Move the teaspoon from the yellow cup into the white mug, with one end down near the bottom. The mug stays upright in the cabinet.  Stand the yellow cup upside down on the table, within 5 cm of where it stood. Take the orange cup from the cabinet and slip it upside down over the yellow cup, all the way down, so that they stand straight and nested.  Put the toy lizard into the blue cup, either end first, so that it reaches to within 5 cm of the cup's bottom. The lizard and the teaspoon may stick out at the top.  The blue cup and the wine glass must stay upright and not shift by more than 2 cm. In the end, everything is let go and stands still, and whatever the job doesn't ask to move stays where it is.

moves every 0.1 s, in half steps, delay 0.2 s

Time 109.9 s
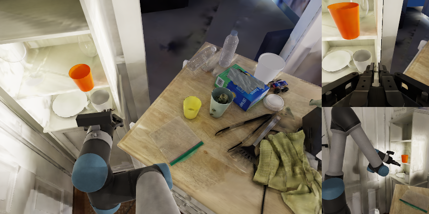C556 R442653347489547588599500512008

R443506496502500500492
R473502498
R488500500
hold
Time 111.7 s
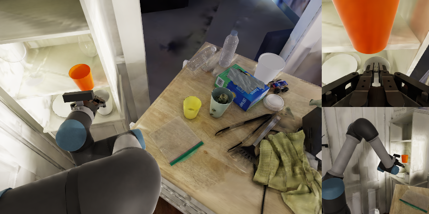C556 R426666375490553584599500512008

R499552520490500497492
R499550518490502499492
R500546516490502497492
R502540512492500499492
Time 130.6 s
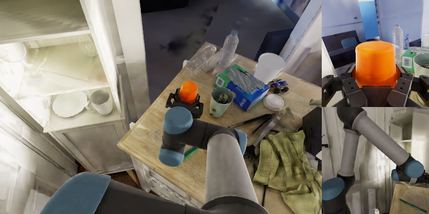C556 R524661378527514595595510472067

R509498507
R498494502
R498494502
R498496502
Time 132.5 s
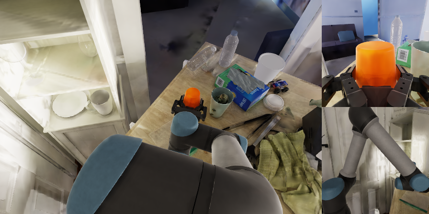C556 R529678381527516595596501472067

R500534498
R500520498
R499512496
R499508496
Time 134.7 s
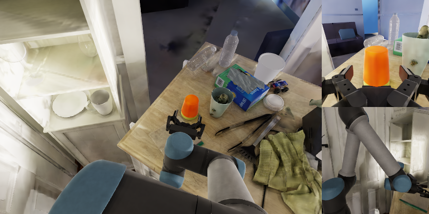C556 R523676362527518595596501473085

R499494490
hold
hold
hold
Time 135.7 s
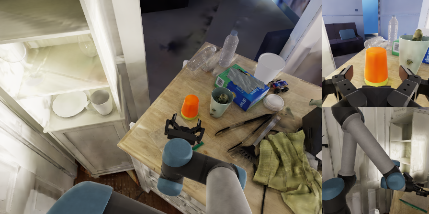C556 R522674358527517595596501473085

hold
hold
hold
hold
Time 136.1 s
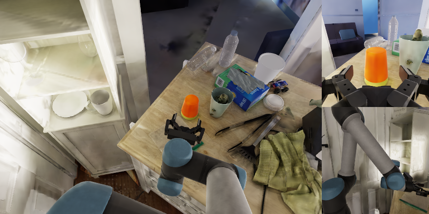C556 R522674358527517595596501473085

done
